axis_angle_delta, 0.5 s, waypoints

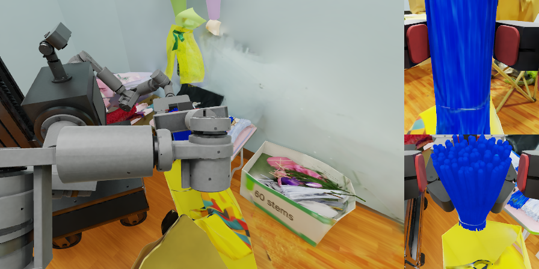R 372 -237 706, 11 84 -54, 99 -13 0, 106. L 368 -207 590, -13 -99 -3, -99 13 -7, 44. Camera 226 -847 1138, 27 72 -64, 94 -35 0

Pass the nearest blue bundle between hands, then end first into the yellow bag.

right position: 0.0 0.9 -0.7; rotation: 0.25 -0.27 -0.93 0.3; gripper: 6.8
left position: 0.0 0.0 0.1; rotation: -0.09 -0.95 -0.29 0.1; gripper: 3.3
